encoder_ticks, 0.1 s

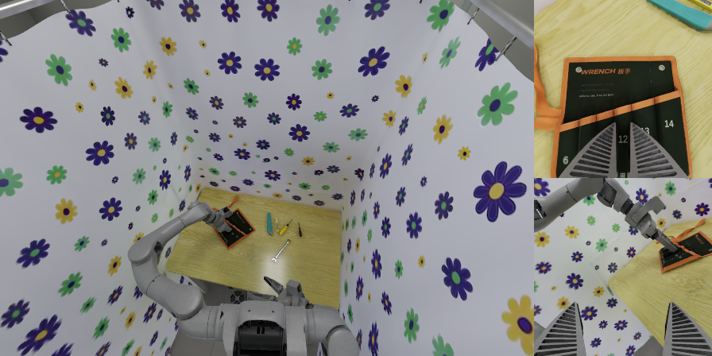R joints -143 4 9 -166 5 -43 66, 169 31 184, 40 87 -30, 65 -50 -57, 119. L joints -7 66 88 -106 -60 62 -23, 525 235 36, 19 -23 -95, -78 -62 0, 16. Camera -62 -25 1293, 62 2 -79, 3 -100 -1
421,2090,2148,159,2105,1557,2801,119,1972,2799,3051,840,1367,2755,1787,16

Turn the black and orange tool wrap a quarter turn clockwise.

421,2090,2148,159,2105,1557,2801,119,1933,2819,3114,848,1526,2654,1608,0
